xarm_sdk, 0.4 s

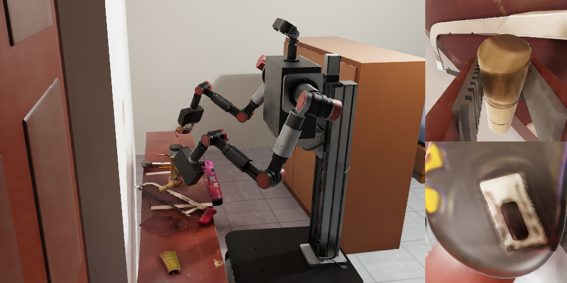R 429 -659 75, 26 -36 -90, -81 -59 0, 67. L 496 67 83, 41 -44 -80, -43 68 -59, 22. Camera 514 1775 889, -9 -93 -34, -99 10 0
right.set_servo_cartesian([428.8, -659.1, 75.1, -179.7, -26.2, -54.3])
right.set_gripper_position(812)
left.set_servo_cartesian([496.1, 66.6, 82.8, -143.4, 5.2, -143.9])
left.set_gripper_position(264)

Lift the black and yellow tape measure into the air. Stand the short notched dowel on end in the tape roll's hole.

right.set_gripper_position(684)
left.set_servo_cartesian([472.6, 10.5, 117.1, -137.3, -19.6, -126.4])
left.set_gripper_position(138)
